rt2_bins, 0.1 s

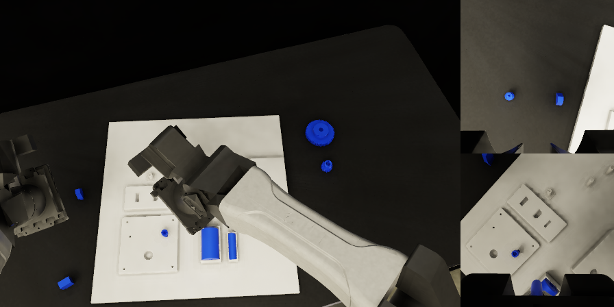R 354 -1 98, 28 27 -92, 48 -87 -10, 13. L 442 247 75, 46 3 -89, 8 -100 1, 33. Camera 146 -5 777, 42 -12 -90, -29 -96 0

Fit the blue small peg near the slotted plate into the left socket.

0 127 145 127 129 128 137 255 132 136 119 128 127 130 142
